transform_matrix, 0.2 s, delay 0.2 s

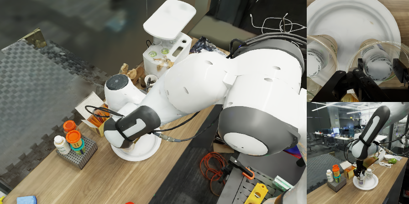R 605 57 80, 0 0 -100, 0 100 0, 47. Camera 242 396 978, 34 -49 -80, -82 -57 0
matrix: -1.000 0.001 -0.001 0.605 0.001 1.000 0.003 0.057 0.001 0.003 -1.000 0.080; gripper: 0.047

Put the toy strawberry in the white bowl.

matrix: -1.000 0.001 -0.001 0.586 0.001 1.000 0.005 0.076 0.001 0.005 -1.000 0.144; gripper: 0.046
